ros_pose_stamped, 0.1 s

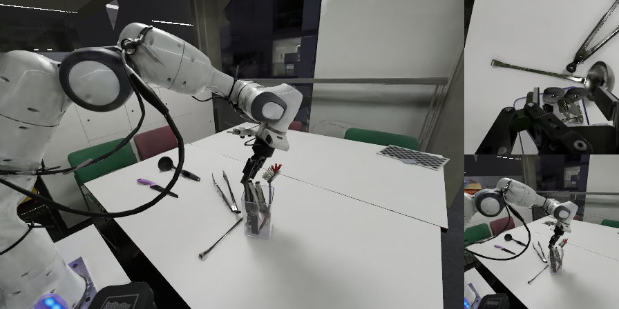R 589 -184 196, -31 30 -90, 94 25 -24, 69. Camera 107 -586 586, 65 64 -42, 68 -73 -6
pose: {position: {x: 0.5893, y: -0.1844, z: 0.1958}, orientation: {x: -0.611, y: -0.760, z: -0.019, w: 0.222}}
gripper: {position: 0.0693}

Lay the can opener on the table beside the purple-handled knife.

pose: {position: {x: 0.5847, y: -0.1798, z: 0.1968}, orientation: {x: -0.612, y: -0.760, z: -0.018, w: 0.219}}
gripper: {position: 0.0296}
